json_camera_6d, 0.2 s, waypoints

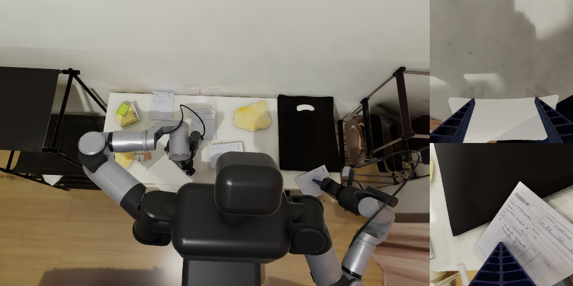R 413 155 1182, -40 -32 86, 73 46 51, 0. L -145 95 1192, -6 35 93, 71 67 -20, 86. Camera 1189, 1 -30 -96
{"right": {"position": [0.413, 0.155, 1.182], "rotation": [0.560, -0.827, -0.051, 0.728, 0.462, 0.507], "gripper": 0.000}, "left": {"position": [-0.145, 0.095, 1.192], "rotation": [0.699, -0.652, 0.294, 0.712, 0.672, -0.204], "gripper": 0.086}}

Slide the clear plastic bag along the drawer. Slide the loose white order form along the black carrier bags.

{"right": {"position": [0.404, 0.149, 1.161], "rotation": [0.542, -0.840, -0.020, 0.722, 0.453, 0.523], "gripper": 0.040}, "left": {"position": [-0.151, 0.086, 1.175], "rotation": [0.694, -0.657, 0.294, 0.717, 0.667, -0.202], "gripper": 0.046}}
